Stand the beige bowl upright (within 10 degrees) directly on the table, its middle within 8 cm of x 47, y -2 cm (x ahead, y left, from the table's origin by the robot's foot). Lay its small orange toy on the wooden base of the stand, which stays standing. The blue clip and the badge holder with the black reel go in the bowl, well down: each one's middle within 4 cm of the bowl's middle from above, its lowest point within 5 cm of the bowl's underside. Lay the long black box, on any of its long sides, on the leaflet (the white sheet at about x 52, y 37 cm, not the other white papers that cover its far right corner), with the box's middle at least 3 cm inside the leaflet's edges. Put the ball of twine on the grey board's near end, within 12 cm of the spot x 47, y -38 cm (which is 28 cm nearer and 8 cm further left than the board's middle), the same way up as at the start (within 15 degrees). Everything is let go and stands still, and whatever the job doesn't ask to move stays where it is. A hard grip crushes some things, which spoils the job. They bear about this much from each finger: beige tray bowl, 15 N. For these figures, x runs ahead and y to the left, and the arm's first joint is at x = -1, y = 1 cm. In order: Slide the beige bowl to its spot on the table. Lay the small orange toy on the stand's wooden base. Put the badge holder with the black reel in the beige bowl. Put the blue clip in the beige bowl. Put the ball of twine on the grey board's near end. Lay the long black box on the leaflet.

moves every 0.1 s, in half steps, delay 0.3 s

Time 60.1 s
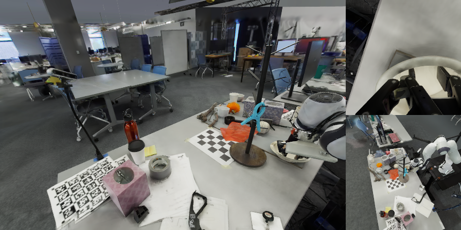C528 R630632369514596522412502548039e630479293

R419486391493502508500
R417488392493502508500
R412488393491502508500
R410490395492502506500
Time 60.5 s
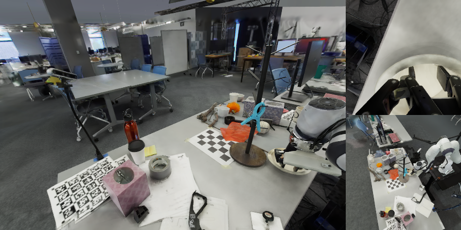C528 R618632354513597519412502548039e624476285

R417490407492502506500
R424490419494502505500
R441492437
R456494452
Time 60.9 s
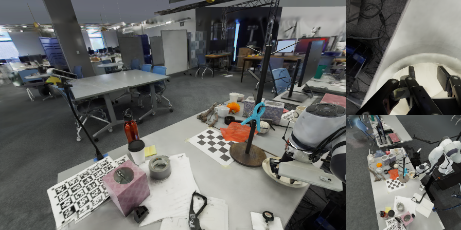C528 R604632341510598517412501548039e620474279

R483474474498498501500
R502452492498494501500
R510446515499474504500
R513448533498452506500
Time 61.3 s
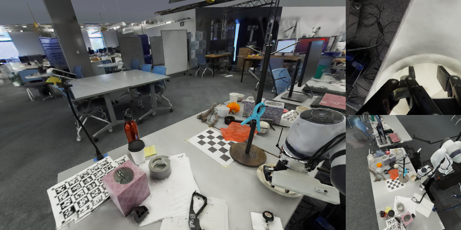C528 R594632333510598515412501548039e617473274

R522458546499434504500
R526468555499424504500
R520476552499432502500
R512480545501442504500
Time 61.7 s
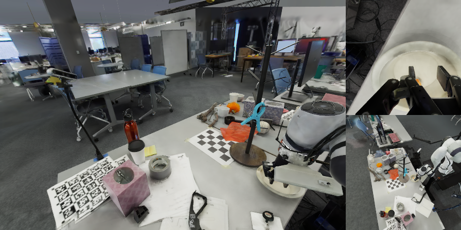C528 R594627336507598516407501536039e621470274

R501486525501462502500
R493488508503476503500
R488490497503486503500
R487492494503490503500
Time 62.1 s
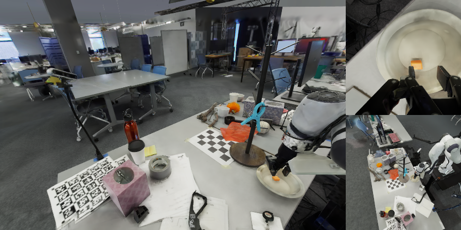C528 R599625344503599516400502508039e629469280

R489492495501492504500
R491492495501492504500
R493492496503492503500
R498492499503494503500
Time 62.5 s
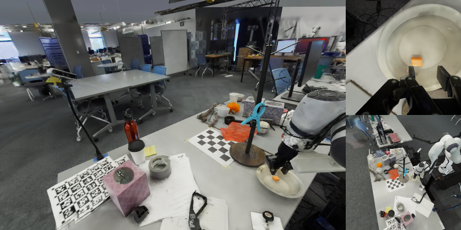C528 R599625345502599516400502503039e630469281

R501492498
R506494495
R506496495
R504498495
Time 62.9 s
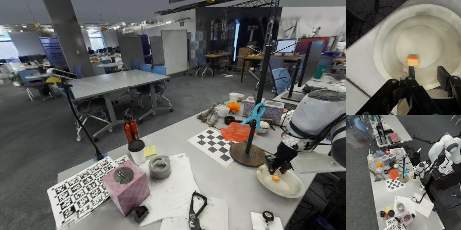C528 R597624345500599517400501499039e631469281

R499500496
hold
hold
hold
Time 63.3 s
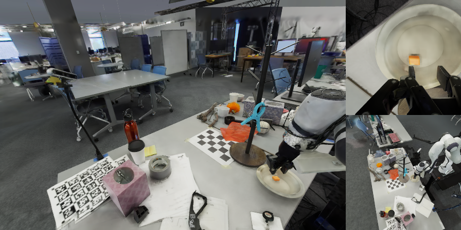C528 R598623345500598517400500499039e631468281

hold
R507520506500508500492
R517540513502512501492
R520556516502510501494
R520570518
R511568518
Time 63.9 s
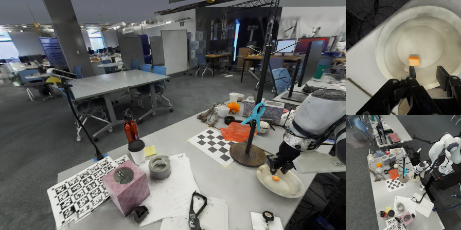C528 R598623345500598517400500501034e631469281

R503560520
R498546522
R495538524
R497530524
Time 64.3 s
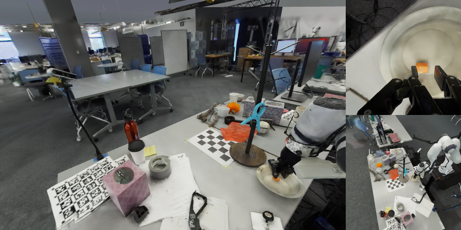C528 R601630345499598517400499504032e629472285

R498526522
R501516517501500498500
R504510509
R504508509
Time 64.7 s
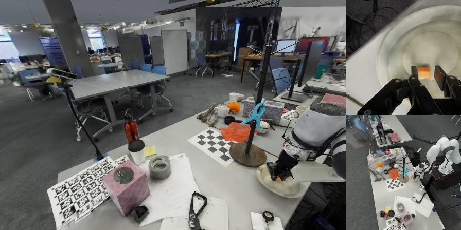C528 R601634345499599517400499504032e627476287

R504508509
R504508509
R504508509
R504508509
R502508509
R500508508499500498468
R498506506499500498468
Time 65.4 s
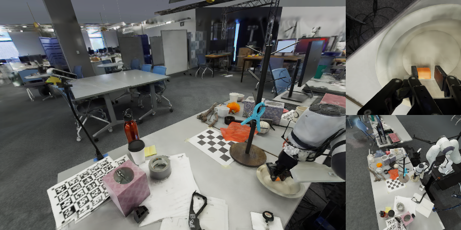C528 R601634345500599517400499504032e627476288

R499504504499500498470
R500502500499500498479
R501502498499500498479
R501502498499500498479
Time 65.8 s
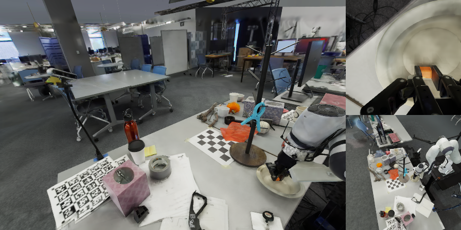C528 R601635347500598517400499504021e626477288

hold
hold
hold
hold
